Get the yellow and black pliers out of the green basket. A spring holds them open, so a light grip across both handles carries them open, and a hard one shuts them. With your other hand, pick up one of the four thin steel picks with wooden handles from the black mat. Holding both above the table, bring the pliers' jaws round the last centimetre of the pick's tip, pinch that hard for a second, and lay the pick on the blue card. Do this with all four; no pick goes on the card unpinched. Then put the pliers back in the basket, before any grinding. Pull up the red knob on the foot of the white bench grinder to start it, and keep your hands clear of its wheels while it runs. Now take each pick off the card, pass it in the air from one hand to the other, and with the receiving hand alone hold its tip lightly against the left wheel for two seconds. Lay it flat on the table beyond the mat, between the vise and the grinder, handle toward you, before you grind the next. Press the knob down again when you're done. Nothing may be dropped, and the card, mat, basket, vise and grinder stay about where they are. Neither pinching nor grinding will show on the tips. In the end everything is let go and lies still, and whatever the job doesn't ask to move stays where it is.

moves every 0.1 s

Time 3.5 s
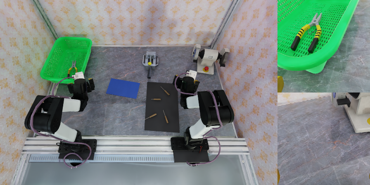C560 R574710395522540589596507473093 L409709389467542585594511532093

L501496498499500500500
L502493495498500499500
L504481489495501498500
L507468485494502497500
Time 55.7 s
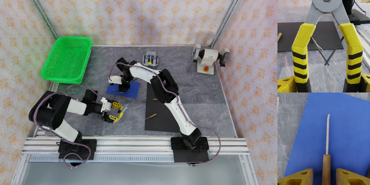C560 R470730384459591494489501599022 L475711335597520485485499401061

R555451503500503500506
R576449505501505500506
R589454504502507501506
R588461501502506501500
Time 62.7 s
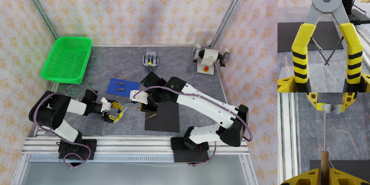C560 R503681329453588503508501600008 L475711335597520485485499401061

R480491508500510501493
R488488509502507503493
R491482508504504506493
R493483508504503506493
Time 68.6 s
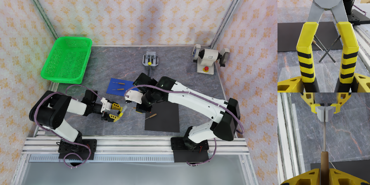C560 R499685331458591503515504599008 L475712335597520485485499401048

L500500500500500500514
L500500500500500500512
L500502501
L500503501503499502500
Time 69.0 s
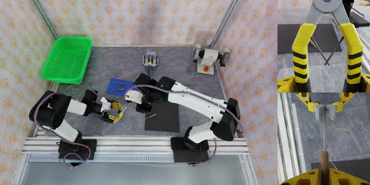C560 R499686331459591502516504599008 L475711335597518484484497401061

L500503501503499502500
R503496498502500502493 L500503501502499502500
R507493496503500503493 L500503502502499502500
R512490494504500505493 L500503501
R515483493505500507493 L500503501
R518480503505499507493 L500502501
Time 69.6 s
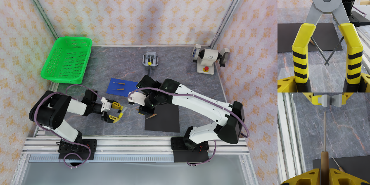C560 R503685329457590503515503599008 L475711335597519485485498401061

R520482513504498505493
R518494537502493500493
R515501556500489496493
R498512566501486497493
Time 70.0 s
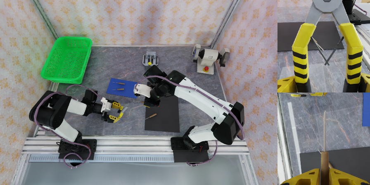C560 R509685342459591503516504599008 L475712335597520486486499401061

R484522566502483499493
R476529560503483502493
R469527566505484506493
R466525573507487508493
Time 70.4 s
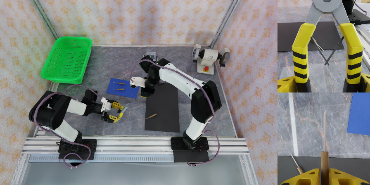C560 R504699360465593493505509599008 L475711335597520486486499401061

R465525576508488508493
R466527575508488507493
R467529573507488506493
R472535563506490506493
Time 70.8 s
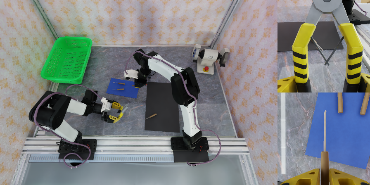C560 R494712382463593493496506600008 L475712335597520485485499401061

R477541552505491505493
R486542531503493504493
R490539519503495504493
R493526512504497505493
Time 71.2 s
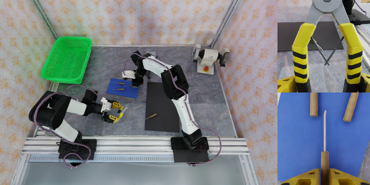C560 R490726390463593492491505599008 L475712335597520485485499401061

R495518510504498505493
R496512508503498504493
R497508507502498504493
R498507505501498503493
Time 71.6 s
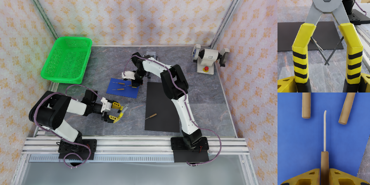C560 R489728392461592495491502600008 L475712335597520485485499401061

R499507503500498502493
R500507503500498502516
R500507503500498502516
R500506503500499502512
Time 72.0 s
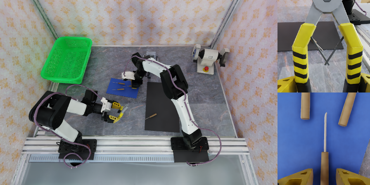C560 R489729392460591494489502599022 L475712335597520485485499401061

R501504502
R501501502
R501500501
R503491500
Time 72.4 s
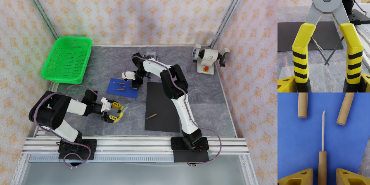C560 R489730393459591494489501599022 L475712335597520485485499401061

R505483500
R519466490500497499500
R531450481500495500500
R547447459500491500509
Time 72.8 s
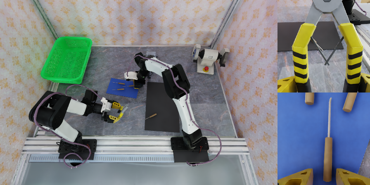C560 R495727390460591492487503599024 L475712335597520485485499401061

R556446443501487501509
R554459428502484501506
R547474423502482501500
R541488420502481501500
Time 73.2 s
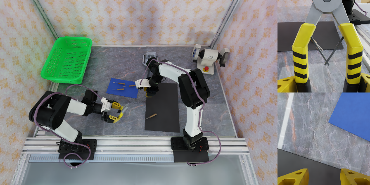C560 R513719368462591485474505596031 L475712335597520485485499401061

R536493423503481502500
R529493436505484503500
R522492448506486504500
R513491466506489504500
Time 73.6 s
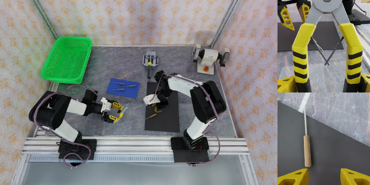C560 R524721346465591478460506591031 L475712335597520485485499401061

R508492476505492504500
R503491488504495503500
R500491494503497502500
R498490498503498502500
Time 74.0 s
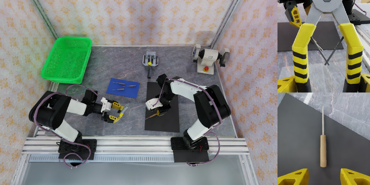C560 R525721342464591478455504589031 L475712335597520485485499401061

R498489498503498502500
R498490498503499502500
R498490498503499501500
R499491498
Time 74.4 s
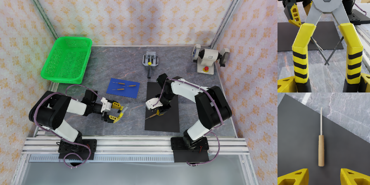C560 R525720342463591480455501589031 L475712335597520485485499401061

R500494497
R501498496
R501499496
R501500496
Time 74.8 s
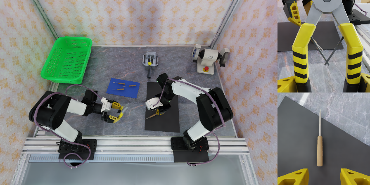C560 R525719342462591481454499589031 L475712335597520485485499401061

R502500497
R502500498
R502500499
hold
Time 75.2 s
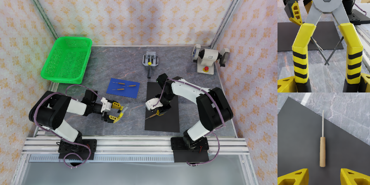C560 R525719341463591480454501589031 L475712335597520485485499401061

hold
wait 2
R498505499
R495510497
R491518494
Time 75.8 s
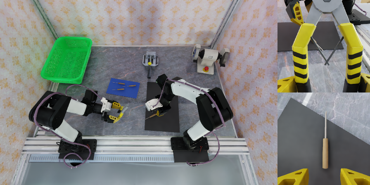C560 R525719340464591479454502589031 L475712335597520485485499401061

R487525494501501501500
R486525499
R487524505502503501500
R489522508502503501500
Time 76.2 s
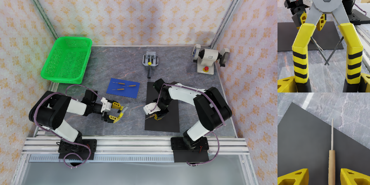C560 R522724337464591479454502589031 L475712335597520485485499401061

R493521507
R497519505
R500517504
R500515504
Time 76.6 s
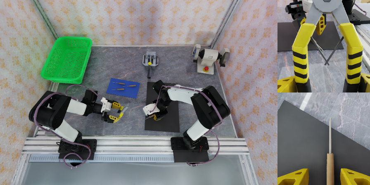C560 R522727337463591480455502589031 L475712335597520485485499401061

R499512504
R499511504
R499510504
R499510504
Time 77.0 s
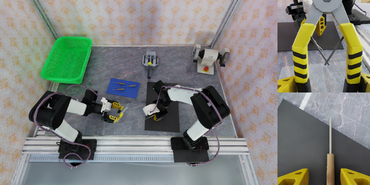C560 R522728337463591480455501589031 L475712335597520485485499401061

R499510504
R500508503
R500505502
R499502502
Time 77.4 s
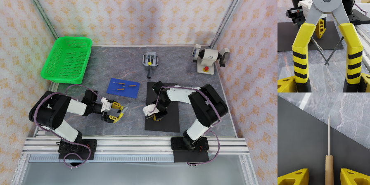C560 R521730338463591480455501589031 L475712335597520485485499401061

hold
hold
hold
R501500501500500500469
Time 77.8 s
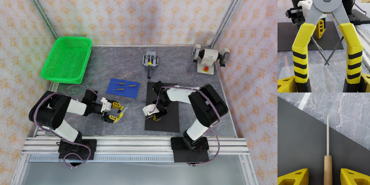C560 R521730338463591481455500589022 L475712335597520485485499401061

R501500500500500500469
R502500498499500499488
R502500497499500499494
R502500497499500499494
R502500498499500499493
R502493498502500501493
R502487498505500503493
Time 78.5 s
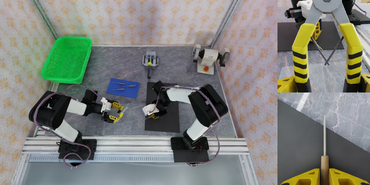C560 R521730338462591481455499589008 L475712335597520485485499401061

R500467496502504502493
R497447497499508501493
R489426495498517502493
R484414490498523503493
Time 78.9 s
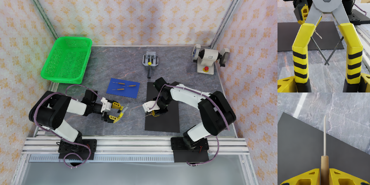C560 R519716338459590486464498593008 L475712335597520485485499401061

R482409480497528503493
R484410476496531503493
R481415478495534503494
R478420481495535503494
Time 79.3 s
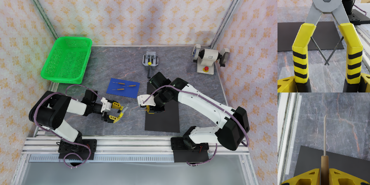C560 R511690331453588496487498599008 L475712335597520485485499401061

R471444491496531502494
R465465500498527502494
R470485508499521501494
R474493511501515502494
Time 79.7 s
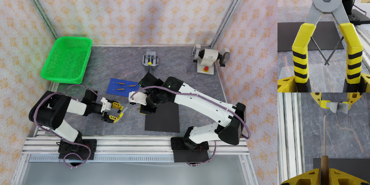C560 R503683328457590500509504600008 L475712335597520485485499401061

R481488513504510505494
R483481512506506508493
R484479511507503509494
R484479510507502509494
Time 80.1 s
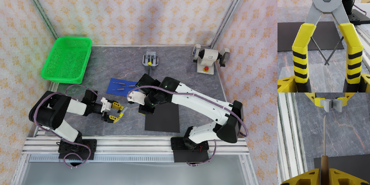C560 R502684328459591502515505599008 L475712335597520485485499401061

R484480510507501509493
R484480510507500509493
R486482508506500508493
R491488506504500506493
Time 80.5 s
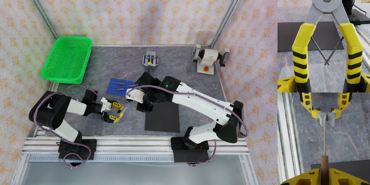C560 R499680330454589506516501599008 L475712335597520485485499401061

R495494503502500503493
R499497501
R500498500
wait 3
R501502500
R502505500499500499493
R503509500498500497493
R504512499498500496493
R504516499497500495493
R505520499496501494493
R505522499496501493493
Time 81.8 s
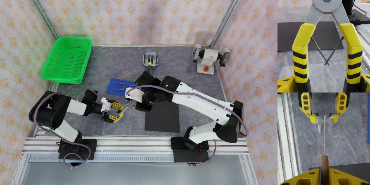C560 R498680331453588507516501599008 L475712335597520485485499401061

R506524499495501493493
R506523499496501493493
R506521499496500494493
R506518499497500495493
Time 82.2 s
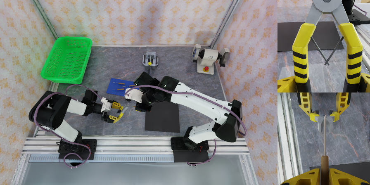C560 R498681331454589506516501599008 L475712335597520485485499401061

R506517499497500495493
R505517498497500495493
R505516499497500495493
R505514499497500496493
R503509499498500497493
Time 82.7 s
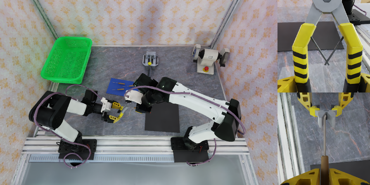C560 R499685330458590504516503599008 L475712335597520485485499401061

R502504499
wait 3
R502501501
R503502502499501499493
R502502501
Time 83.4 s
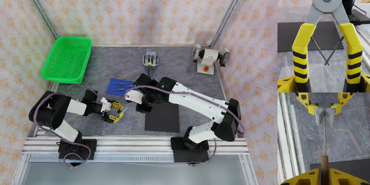C560 R499685331458591504517503599008 L475712335597520485485499401061

R502502500
R501502499
R501501499
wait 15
L500500500500500500460
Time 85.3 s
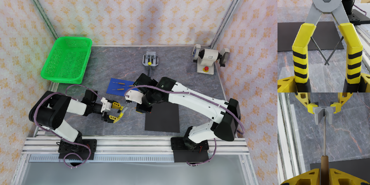C560 R500686331459591504517504599008 L475712335597520485485499401054

L500500500500500500460
L500500500500500500460
L500500500500500500460
L500500500500500500460
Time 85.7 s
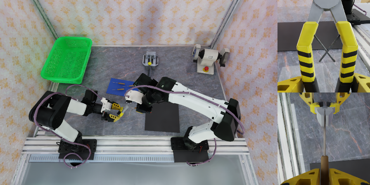C560 R500686331459591503516504599008 L475712335597520485485499401047

hold
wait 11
L500500500500500500514
L500500500500500500514
L500500500500500500512
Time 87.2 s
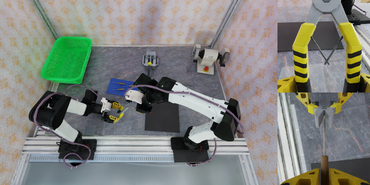C560 R500686331459591503518505598008 L475712335597520485485499401061

hold
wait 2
R504497498502498501494
R509495496503499503494
R514491494504499504494
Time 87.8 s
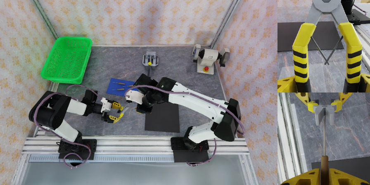C560 R501687330459591503518505598008 L475712335597520485485499401061

R517486492506499507494
R519482504506497506494
R522484517504495504494
R516498542502491499494
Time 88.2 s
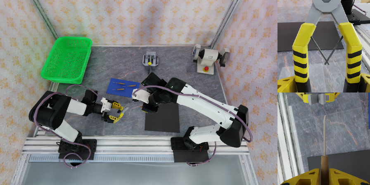C560 R508684333457590507520502598008 L475712335597520485485499401061

R507506556499485497494
R485520559499482498494
R470531555500480501494
R460536550502480504494
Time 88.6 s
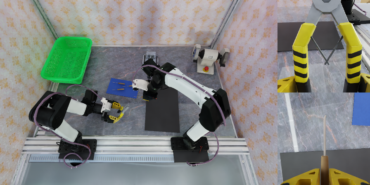C560 R507695352466594497511507599008 L475712335597520485485499401061

R453533556505482508494
R450531563507485510494
R450532566507486510494
R454537558507487509494
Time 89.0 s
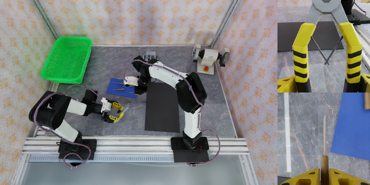C560 R495711370465594494498506600008 L475712335597520485485499401061

R459543549506489508494
R472542530504492507494
R479538518503494507493
R485525511503496508493
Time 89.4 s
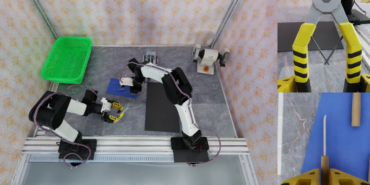C560 R488726378465593493492504600008 L475712335597520485485499401061

R489518508503497507493
R492512504502497506493
R493508503501497505493
R495505501500497504493
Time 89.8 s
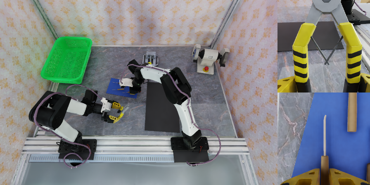C560 R487728379462593496491501600008 L475712335597520485485499401061

R495504500499497504493
R496505499499498504515
R496505499499498503515
R497504499499498503513
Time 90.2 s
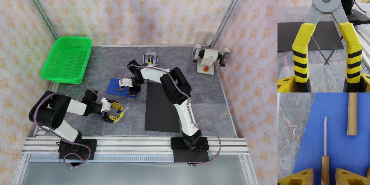C560 R486729379461592495490501599021 L475712335597520485485499401061

R499503500
hold
hold
hold
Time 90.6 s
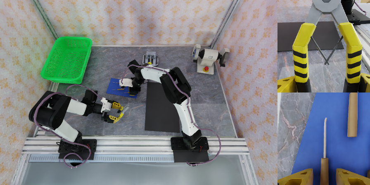C560 R486730380459591494489501599022 L475712335597520485485499401061

hold
hold
hold
R502492500 L500500501500500500460
R504483500 L500500501500500500460
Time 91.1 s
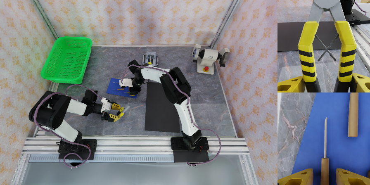C560 R486730379459591494489501599022 L475712335597520485485499401045

R518467508500504500500 L500500500500500500460
R531450517501508501500 L500500500500500500460
R549445533503516502507 L496498504499498501460
R559441546506522504507 L492496508498496502490
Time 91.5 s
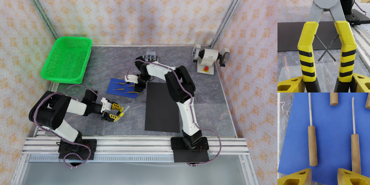C560 R497725386459591497499503600027 L475712335597520485485498401045

R564444552508525505509 L482490518495490505490
R566453550507527505506 L473484527494485507490
R565459547505528504508 L459478539490477512490
R563460547505528505506 L449477544484472516490
